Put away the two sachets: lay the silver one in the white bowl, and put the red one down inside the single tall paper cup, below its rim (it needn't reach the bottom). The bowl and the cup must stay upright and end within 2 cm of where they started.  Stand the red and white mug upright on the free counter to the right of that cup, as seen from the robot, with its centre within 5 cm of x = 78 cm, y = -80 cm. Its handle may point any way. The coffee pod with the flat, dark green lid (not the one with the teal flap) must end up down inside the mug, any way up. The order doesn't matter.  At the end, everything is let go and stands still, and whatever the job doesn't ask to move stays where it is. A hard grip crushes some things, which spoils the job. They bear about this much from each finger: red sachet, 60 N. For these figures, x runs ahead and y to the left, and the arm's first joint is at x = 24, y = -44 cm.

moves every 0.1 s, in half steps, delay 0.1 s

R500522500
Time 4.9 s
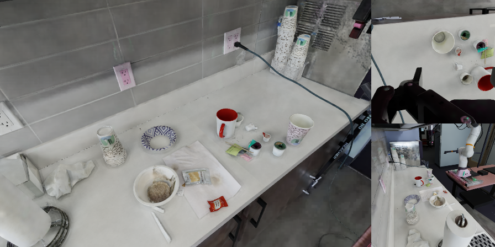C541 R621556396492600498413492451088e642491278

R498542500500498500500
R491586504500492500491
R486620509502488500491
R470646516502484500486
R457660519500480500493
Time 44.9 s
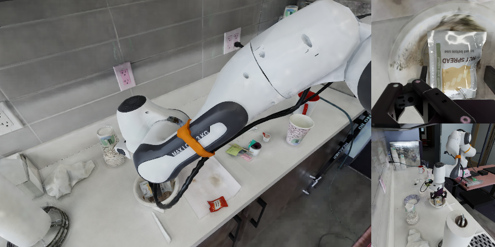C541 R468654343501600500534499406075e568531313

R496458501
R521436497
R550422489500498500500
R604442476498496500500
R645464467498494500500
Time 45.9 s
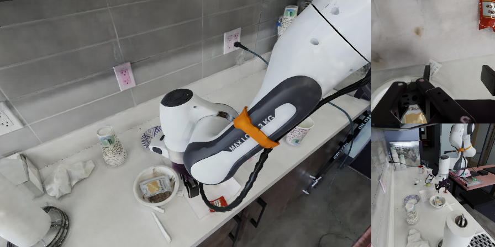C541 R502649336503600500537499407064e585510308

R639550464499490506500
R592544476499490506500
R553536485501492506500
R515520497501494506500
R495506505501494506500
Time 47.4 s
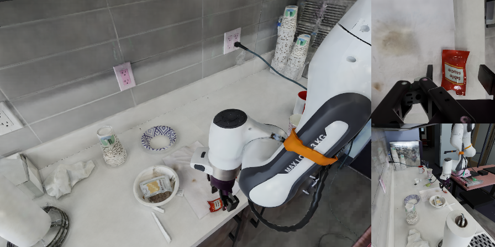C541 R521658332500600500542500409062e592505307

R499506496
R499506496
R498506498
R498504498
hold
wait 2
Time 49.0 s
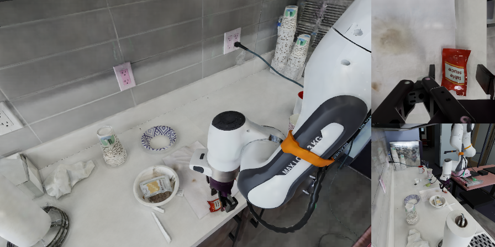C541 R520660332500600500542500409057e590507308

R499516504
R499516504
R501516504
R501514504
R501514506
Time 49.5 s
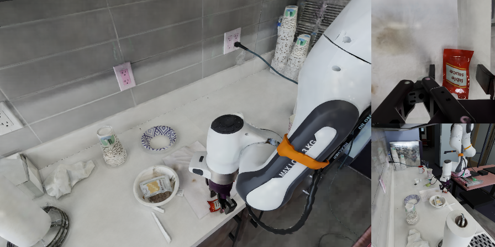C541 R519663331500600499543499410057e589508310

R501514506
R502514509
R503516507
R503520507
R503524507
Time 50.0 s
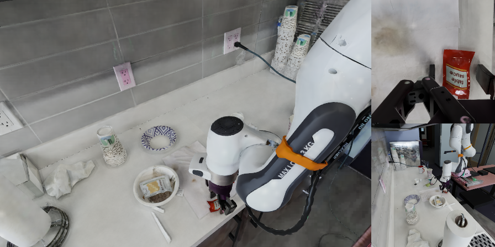C541 R519663331500600499543499410057e588509310

R500500500500500500500
hold
R500498500
hold
hold
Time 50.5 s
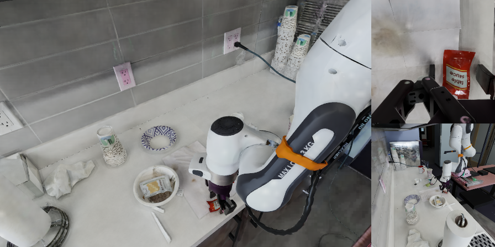C541 R519663331499600499543500410057e588509310

hold
R502500498500500500460
R502502498500500500460
R504502499500500500460
R508506494498500498460
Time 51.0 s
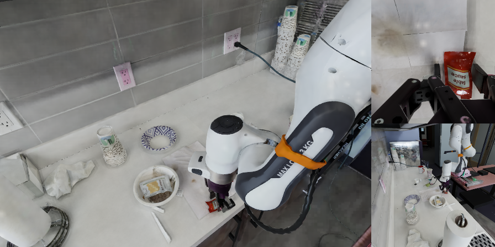C541 R518663333498600500543500410036e588509310

R512482491498498498464
R514458491498498498464
R516438493498500498464
R519420496
R521428499
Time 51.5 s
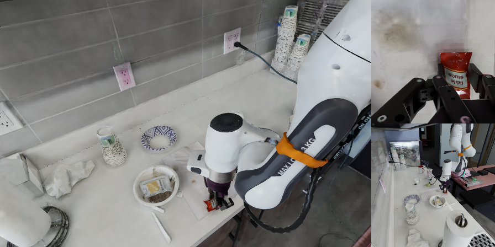C541 R517659332498600499543500410036e590507309

R523444497
R524464495
R522478493
R520484494
R518484494
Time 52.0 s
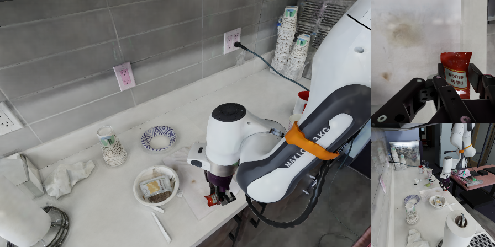C541 R519654332498600499543500410036e594504307

R513484497
R509486498
R504490499
R502496498
hold
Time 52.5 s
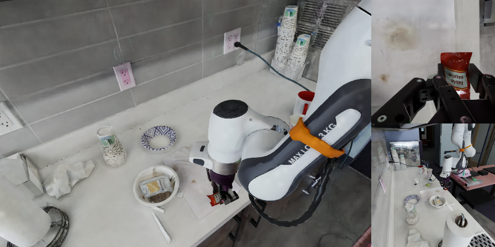C541 R520652332499600499543499410036e596503306

R500504500
R498504502
R498504502
R496504501
R496504501
R496504501
R496504501
R496504501
R496504501
R496504501
R496504501
R496504501
R496502501
R496502501
R496500501
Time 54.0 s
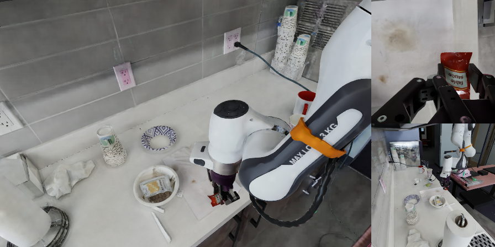C541 R520652332500600499543499410036e596502306

hold
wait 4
R509484506500498498490
R517466514503498497490
R551444538504500493490
R583424560507500487490
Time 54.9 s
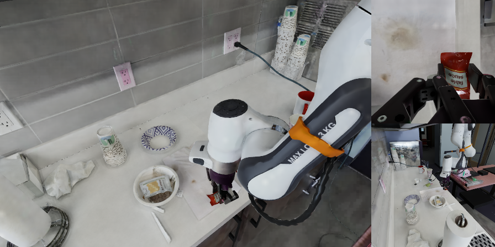C541 R520651333500600499543499410036e598501305

R617414582508500481490
R641412591511500478490
R655418595514498474490
R659426593514498473490
R660434592515498471490
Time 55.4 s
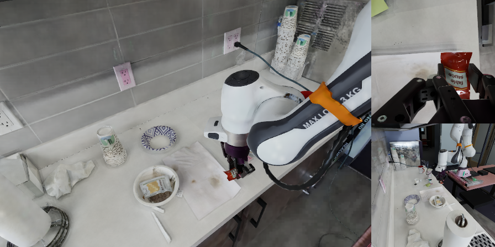C541 R542638353513599505543499410036e609496302

R658440591517498469490
R658444591517498469490
R655446593517498469490
R655450593515498469490
R653452594515498469490
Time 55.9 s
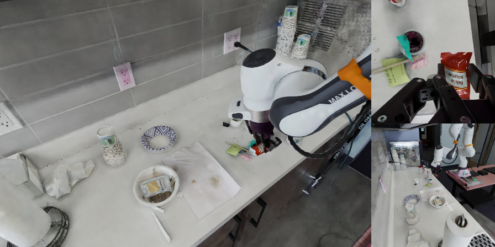C541 R566631370529595513543500410036e616494301

R653454594515500469490
R651456596515500471490
R648460597514500473490
R647462601514498473490
R640470597512498476490
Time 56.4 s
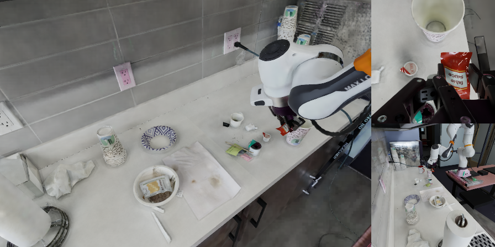C541 R592626388544587521543500410036e620493302

R633480594511500478490
R601496572508500483490
R572510555505500487490
R537514535504498493490
R516510522503498495490
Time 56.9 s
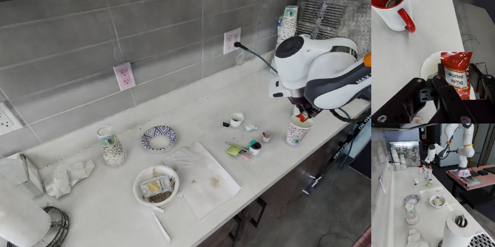C541 R611625400553582524542499409036e622494305

R505504515
R501498513
R501496513
R502496511
R502498509
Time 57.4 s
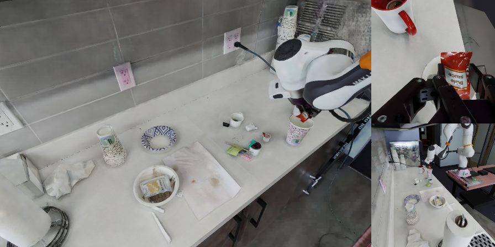C541 R611625401553581524543499410036e621494307

R503500505
hold
hold
hold
hold
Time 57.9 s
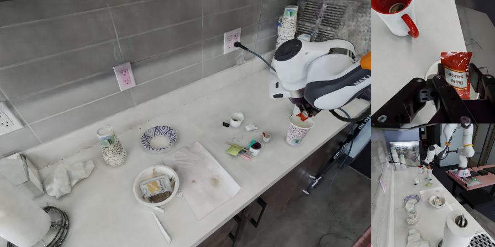C541 R612625402553581525543500410036e621495308

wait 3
R498510500
R498520500
R498536500
R498550500
R496554499
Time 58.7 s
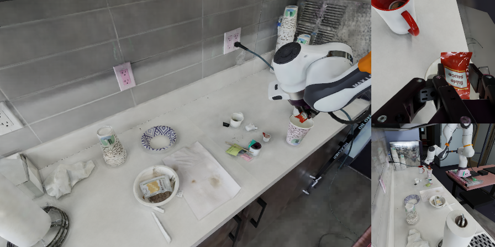C541 R611630402553581526543500410036e619496310

R496556499
R496544499
R498534502
R498520502
R497512503
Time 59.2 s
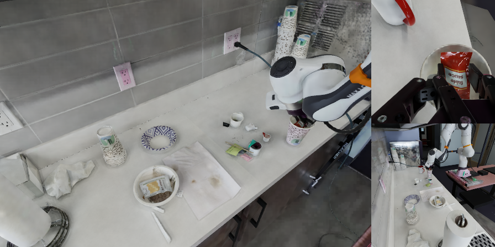C541 R611638401553581525543500410036e617498314

R499506504
R499502504
R499500504
R499498504
R499498504
R499498504
hold
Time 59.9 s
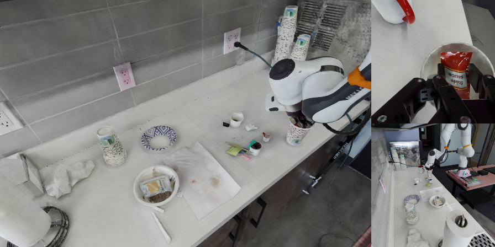C541 R611638401553581525543500410036e616498315

hold
hold
hold
R500500500500498500514
R500498500500498500506
R500498500500500500506
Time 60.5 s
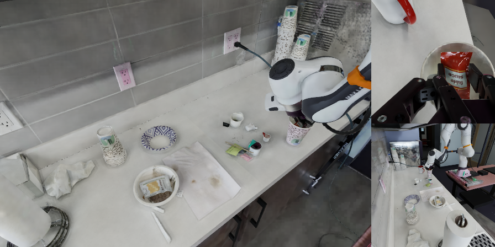C541 R611638401553581526543500410041e616498315

hold
R500480498
R500462498
R490426491493500511519
R481392483489500520519
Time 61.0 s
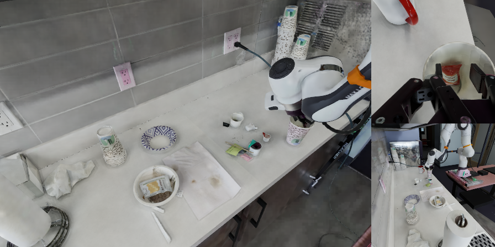C541 R609635402551582525543501410048e618497311

R464376469480500532540
R452372456476500542535
R460394452480498534526
R470420452484498525517
R487456456487498513508
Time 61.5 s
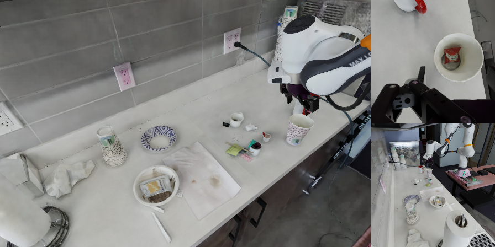C541 R600617401534592519542503410088e625493302

R495482460488498506500
R500496465489498502500
R501500467491498502500
R500498471492498500500
R500496473492498500500
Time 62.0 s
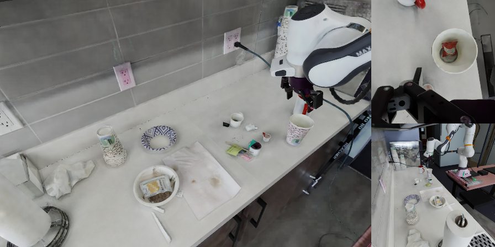C541 R600616399531593516543501410088e627492298

R501492478494498501500
R502492484
R504492491
R505496495
R504500499
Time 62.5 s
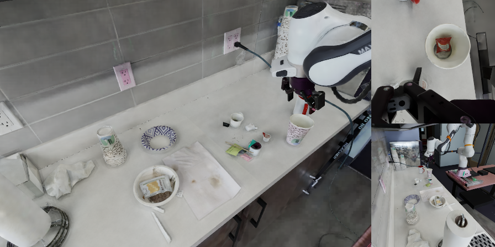C541 R599615396531594515544500410088e628491297

R503502503
R501504504
R501502504
R499502504
R497502503
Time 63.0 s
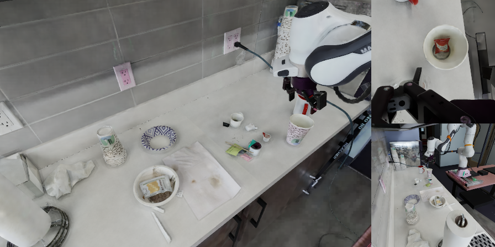C541 R600615396531594514544499410088e628491296

R497502503
R497502503
R499502504
R499502504
R499502504
R499502504
R499502504
R499502504
R499502504
R499502506
R499502506
R499500506
R499500504
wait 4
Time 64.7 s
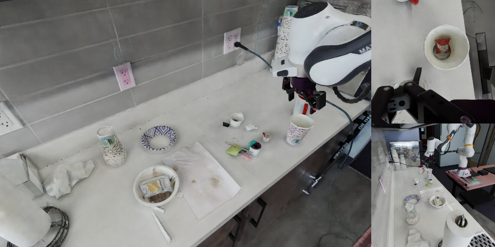C541 R600615396531594514544499410088e628491297

hold
hold
hold
hold
hold
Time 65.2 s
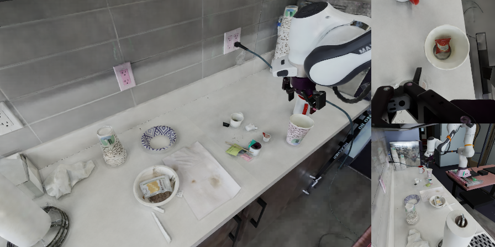C541 R600615396531594514544499410088e628491297

done
